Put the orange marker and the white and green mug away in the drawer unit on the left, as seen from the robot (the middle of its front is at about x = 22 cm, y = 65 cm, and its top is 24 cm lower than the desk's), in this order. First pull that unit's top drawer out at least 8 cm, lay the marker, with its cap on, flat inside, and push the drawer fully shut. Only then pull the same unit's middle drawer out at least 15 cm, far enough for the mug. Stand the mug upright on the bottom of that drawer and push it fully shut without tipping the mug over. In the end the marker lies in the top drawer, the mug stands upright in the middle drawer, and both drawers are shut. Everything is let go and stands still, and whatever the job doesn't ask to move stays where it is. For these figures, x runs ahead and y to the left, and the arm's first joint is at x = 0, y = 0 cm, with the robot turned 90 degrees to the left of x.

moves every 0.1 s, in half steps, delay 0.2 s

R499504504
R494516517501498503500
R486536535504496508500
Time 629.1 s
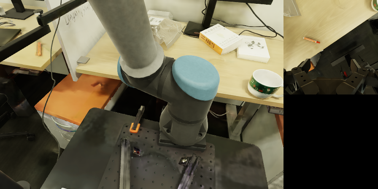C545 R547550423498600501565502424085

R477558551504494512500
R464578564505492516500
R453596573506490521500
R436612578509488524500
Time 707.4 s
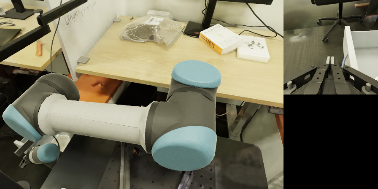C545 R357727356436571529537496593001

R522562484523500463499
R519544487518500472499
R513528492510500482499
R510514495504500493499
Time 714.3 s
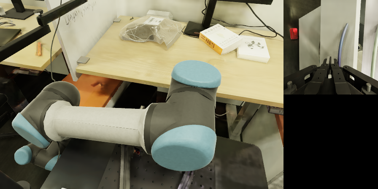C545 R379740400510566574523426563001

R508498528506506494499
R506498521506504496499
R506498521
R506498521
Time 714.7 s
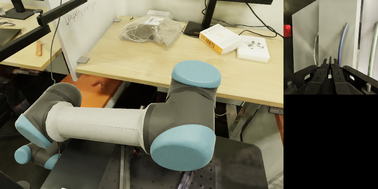C545 R380740403514563576522423560001

R508498526503502499499
R508498526
R507498523
R506498521
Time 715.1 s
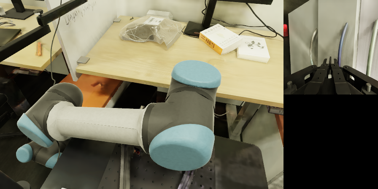C545 R381740406515562577522422559001

R505498516
R503498516
R502498513
R500500500
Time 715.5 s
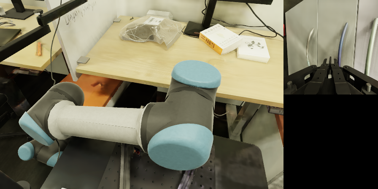C545 R382740408515562577521422559001

R500500500500500500499
hold
R500498506
R499494497
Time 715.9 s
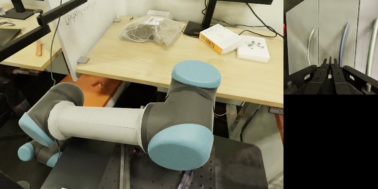C545 R382740408515562577521422559001

R496488488
R489474471
R480464460
R473454442500500500540
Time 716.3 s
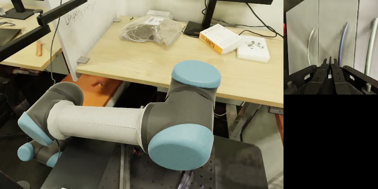C545 R382739406515562577521422559001

R469450435500500500540
R469446429500500500540
R468444430499500502540
R477462454501500503540
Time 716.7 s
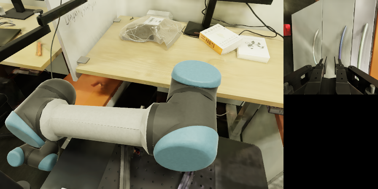C545 R377730393516562577521422559035

R488480479501498503540
R496494499500498500531
R497496497500500500519
R494496498500500500506
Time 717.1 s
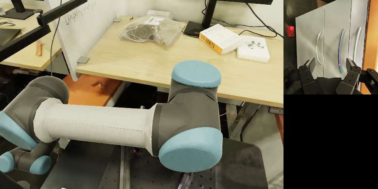C545 R376727389515562577521422559082

R494496498
hold
hold
hold
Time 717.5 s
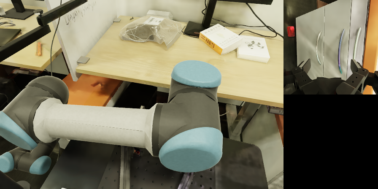C545 R375727389515562577521422559085

hold
hold
hold
hold
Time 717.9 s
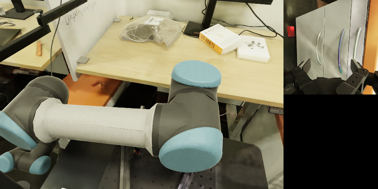C545 R375727389515562577521422559085

hold
hold
hold
hold
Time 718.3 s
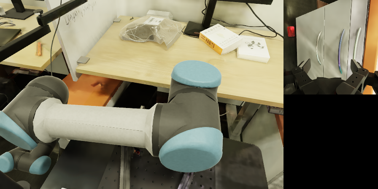C545 R375727389515562577521422559085

hold
hold
hold
hold
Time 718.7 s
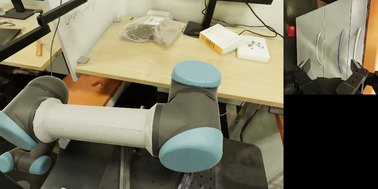C545 R375727389515562577521422559085

done
